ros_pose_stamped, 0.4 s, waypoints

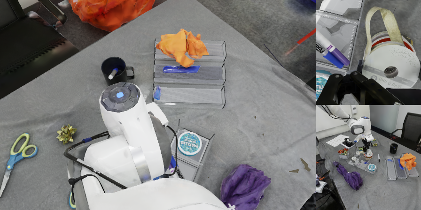R 618 -147 84, -2 0 -100, 80 60 -2, 82. Camera 425 -63 804, 35 -29 -89, -64 -77 0
pose: {position: {x: 0.6179, y: -0.1466, z: 0.0836}, orientation: {x: -0.447, y: -0.895, z: 0.005, w: 0.012}}
gripper: {position: 0.0815}

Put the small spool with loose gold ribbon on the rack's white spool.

pose: {position: {x: 0.6270, y: -0.1476, z: 0.0764}, orientation: {x: -0.447, y: -0.894, z: -0.003, w: 0.004}}
gripper: {position: 0.0417}
